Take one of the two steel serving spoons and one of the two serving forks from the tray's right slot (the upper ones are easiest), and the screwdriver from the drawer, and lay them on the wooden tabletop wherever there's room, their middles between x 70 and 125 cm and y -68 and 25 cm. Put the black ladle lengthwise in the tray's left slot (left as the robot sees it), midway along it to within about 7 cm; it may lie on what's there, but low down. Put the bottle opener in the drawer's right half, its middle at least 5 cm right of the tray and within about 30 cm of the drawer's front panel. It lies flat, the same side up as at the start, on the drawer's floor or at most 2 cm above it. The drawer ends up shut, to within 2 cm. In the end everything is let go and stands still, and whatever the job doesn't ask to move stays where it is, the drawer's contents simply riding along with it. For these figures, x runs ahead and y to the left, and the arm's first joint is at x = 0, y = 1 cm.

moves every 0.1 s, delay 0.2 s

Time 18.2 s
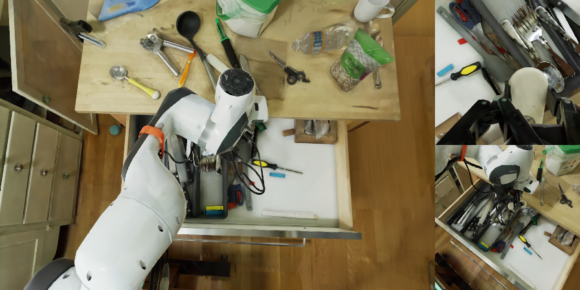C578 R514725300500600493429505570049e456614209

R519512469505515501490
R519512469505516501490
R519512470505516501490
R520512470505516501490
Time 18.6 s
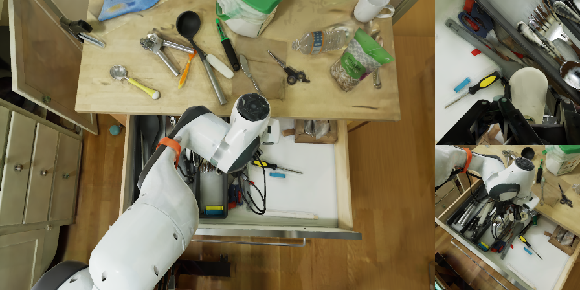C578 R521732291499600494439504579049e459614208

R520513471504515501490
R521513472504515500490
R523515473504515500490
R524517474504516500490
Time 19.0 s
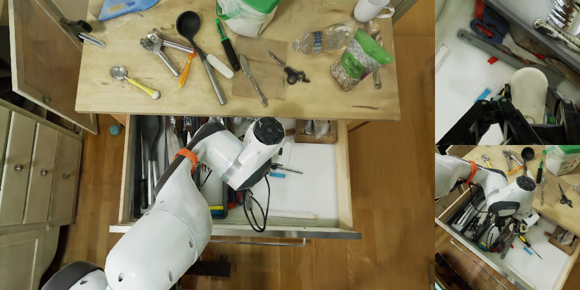C578 R529740279497600494453504588049e462614207

R525519475504516499490
R526520475504516499490
R526521475503516499490
R526521475503516499490
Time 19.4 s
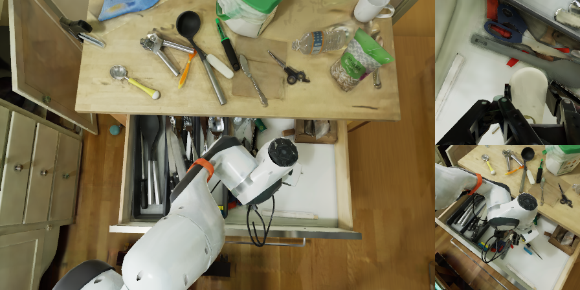C578 R536746271496600495466503594049e465615207

R525524478503515499490
R524527481503514499490
R520525486503511498490
R513526493503507498490
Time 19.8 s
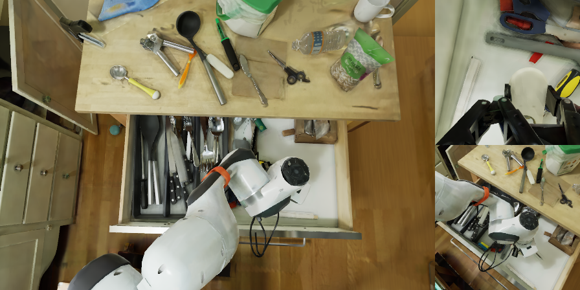C578 R543755262495600496480503598049e469619208

R508525501504504498490
R504523506504502499490
R503519509504501499490
R504510510504500499490
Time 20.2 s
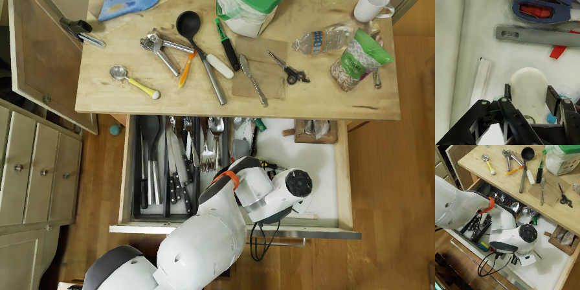C578 R546764258496600495486504599049e472623210

R505506511504500499490
R506504511504500499490
R506504511505500499490
R506505511505500499490
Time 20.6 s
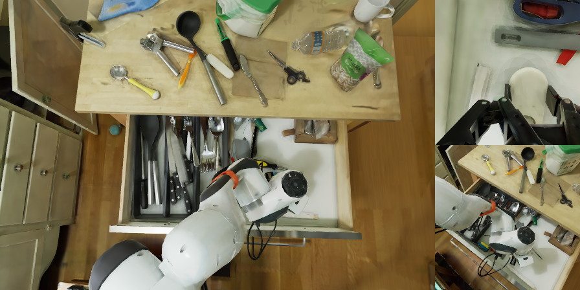C578 R545769257496600495486505599049e473626212

R506505511504499499490
R506505511504499499490
R506504511504499499490
R506502511504499499490
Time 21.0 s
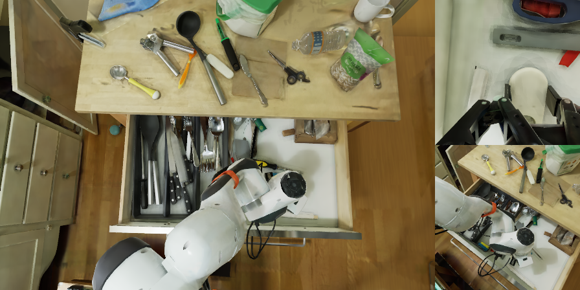C578 R545772257496600495487504599049e474628213

R506499511505499499490
R506498511505499499490
R506498510504499500490
R505498509504499500490
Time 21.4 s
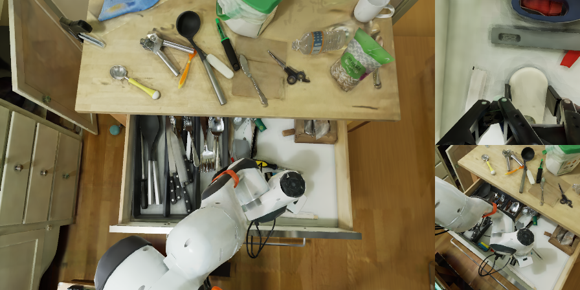C578 R545773258496600495487504599049e475629213

R505498509504499500490
R504498508503499499490
R503498506
R502498504
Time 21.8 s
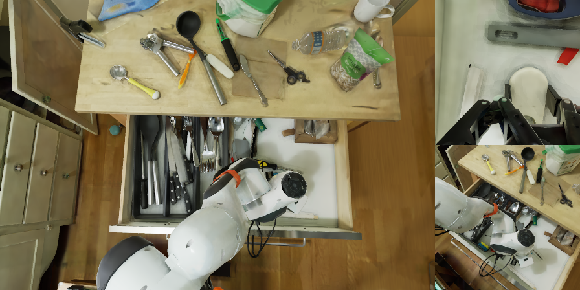C578 R546773259496600498486502599049e475629213

R500498502
hold
hold
hold
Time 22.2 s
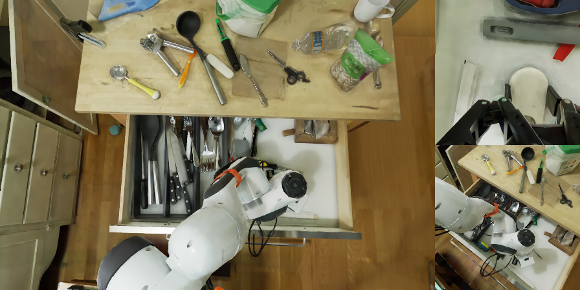C578 R547773260497600499486501599049e475629213

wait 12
R499499499500500500515
R499499499500500500515
R499499499500500500515
R499499499500500500510
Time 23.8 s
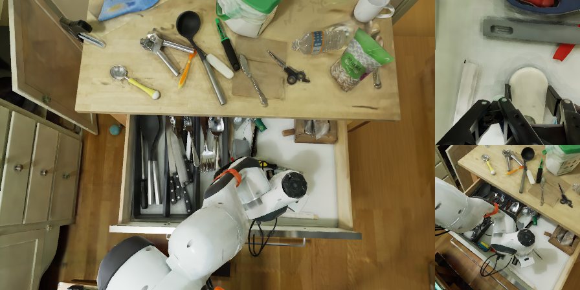C578 R547773260497600499486501599058e475629213

hold
hold
hold
hold
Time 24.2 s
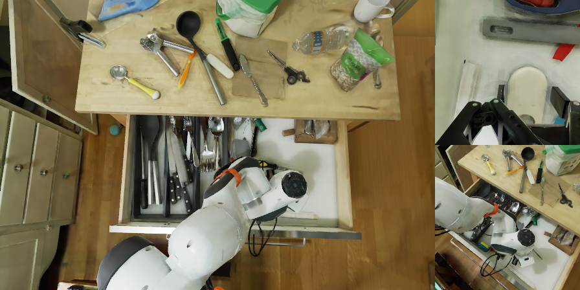C578 R546773260497600499486501599064e475629213

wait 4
R500482504500502500500
R499464507500504500500
R496459519500510500500
R490460529500515501500
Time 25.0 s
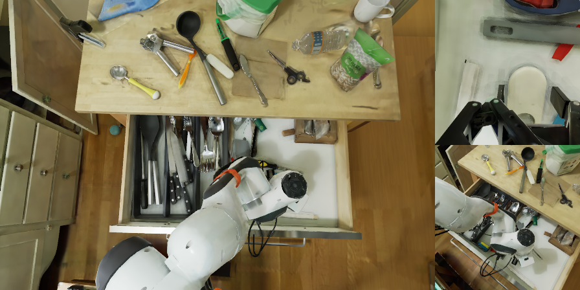C578 R548768262499600500488500599064e473627212

R488472526499513501500
R489487529498514501489
R492498529497515501489
R495503529497515501491
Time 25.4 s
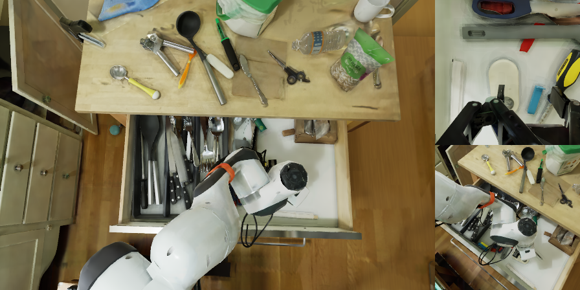C578 R544758271500600503500497600057e469623212

R499507528497514501491
R502509525497512501491
R504511522497510501492
R504511519497508501500
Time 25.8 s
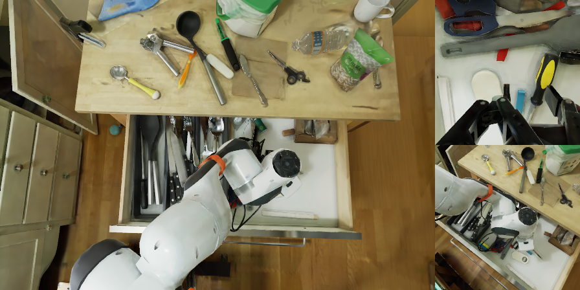C578 R541757277500600503512497599043e467624214

R504510517497507501500
R504510516497506501500
R503509515497506501500
R503509515497506501500
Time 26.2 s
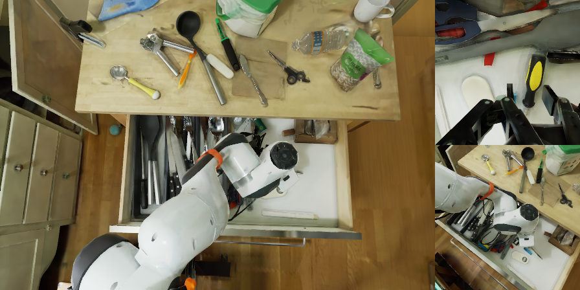C578 R541758282501600503518497598043e466627216

R503509513497506501500
R503508510497504502500
R504508508497503502500
R504508506497502502500
